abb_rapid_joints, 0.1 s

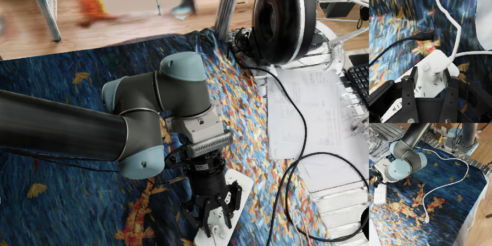R joints -7 -64 100 -139 -131 71, 644 -185 54, 12 -65 -75, -99 -16 -2, 47. Camera 484 -273 809, 18 42 -89, 97 -24 8
MoveAbsJ [-7.1,-64.4,99.8,-138.8,-130.5,70.6], vmax, fine, tool0;
g_MoveTo 47.3;

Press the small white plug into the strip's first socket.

MoveAbsJ [-11.9,-60.5,81.1,-107.9,-119.6,94.4], vmax, fine, tool0;
